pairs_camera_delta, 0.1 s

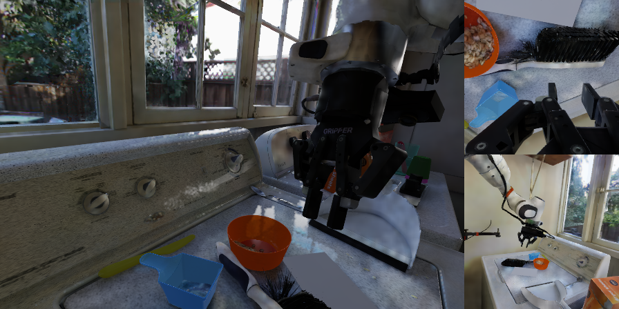R 111 72 273, -26 96 -5, 48 9 -87, 34. Camera 300, 7 -96 -26

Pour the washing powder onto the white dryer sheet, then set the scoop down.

position x=-50 y=+6 z=+9 rotation rx=+1.3 ry=-13.7 rz=+4.4 grip=-1
